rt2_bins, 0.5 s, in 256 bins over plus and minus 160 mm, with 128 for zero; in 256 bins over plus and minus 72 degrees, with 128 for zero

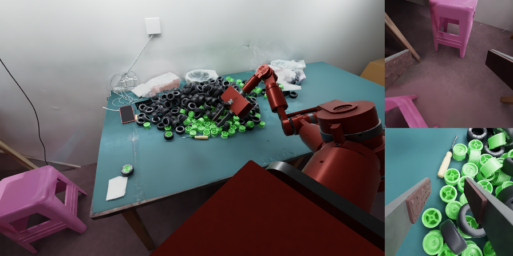R 483 -551 84, 25 58 -77, 92 -40 0, 41. L 549 409 -122, 76 2 -65, 2 -100 -1, 94. Base. Head -42 42. Camera 96 -39 611, 55 -50 -67, -67 -74 0

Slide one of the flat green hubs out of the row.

0 129 131 111 129 128 136 147 128 128 128 128 128 128 0 128 128 128 128 128
